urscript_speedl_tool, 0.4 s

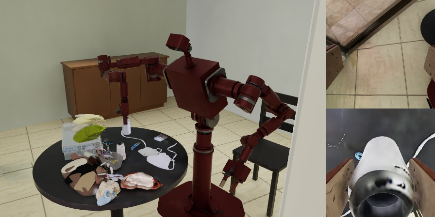R -231 684 1654, -1 100 1, -15 -1 99, 44. L 329 904 1281, -52 73 -44, -42 23 88, 74. Base. Camera 850, 0 34 94, 100 0 0

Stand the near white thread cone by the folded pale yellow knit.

speedl(in_tool([0.008, 0.013, 0.008, 0.01, -0.01, -0.01]), a=5) # right
rq_move(170) # right
speedl(in_tool([0.000, 0.000, 0.000, 0.00, 0.00, 0.00]), a=5) # left
rq_move(0) # left
set_base([0.000, 0.000, -0.001])
